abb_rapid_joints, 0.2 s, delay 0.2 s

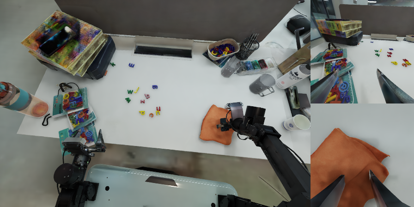R joints -7 94 55 -26 -8 -17, 363 -326 24, 41 8 -91, 19 -98 0, 50. L joints 4 4 1 -6 -1 -1, 241 310 114, 98 5 -20, 6 -100 2, 88. Camera 157 11 739, 36 4 -93, 8 -100 -1
T_ROB_R: MoveAbsJ [-7.2,94.0,54.7,-25.8,-8.4,-17.3], vmax, fine, tool0;
T_ROB_R: g_MoveTo 50.0;
T_ROB_L: MoveAbsJ [4.0,4.3,0.7,-6.5,-1.0,-0.5], vmax, fine, tool0;
T_ROB_L: g_MoveTo 87.8;

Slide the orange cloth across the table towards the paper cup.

T_ROB_R: MoveAbsJ [-7.1,90.7,60.1,-35.1,-8.1,-17.3], vmax, fine, tool0;
T_ROB_R: g_MoveTo 49.6;
T_ROB_L: MoveAbsJ [-3.5,25.3,4.9,4.5,-8.0,-1.0], vmax, fine, tool0;
T_ROB_L: g_MoveTo 79.8;
